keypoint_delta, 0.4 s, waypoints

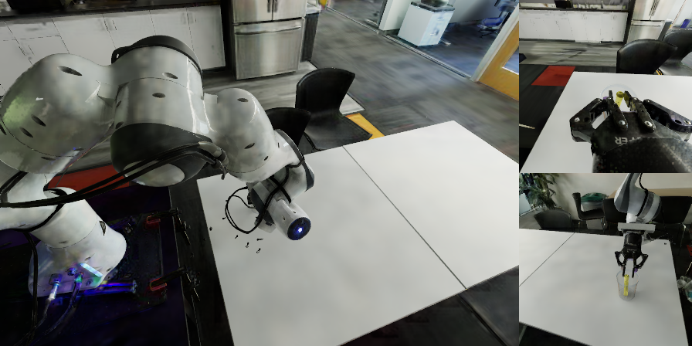R 7 727 612, -30 50 81, 94 0 35, 32. Camera 849, 1 72 69, 100 -1 0

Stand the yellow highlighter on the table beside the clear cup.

R499493502493504495506504500
